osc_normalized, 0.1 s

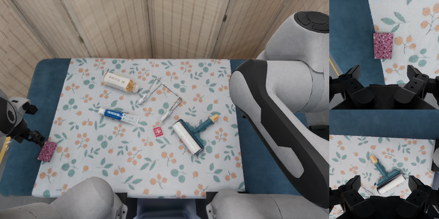R 329 -250 312, 0 1 -100, -100 0 0, 85. L 247 535 129, -27 5 -96, -22 -98 0, 85. Camera 66 3 884, 39 0 -92, -1 -100 -1

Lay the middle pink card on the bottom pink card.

done
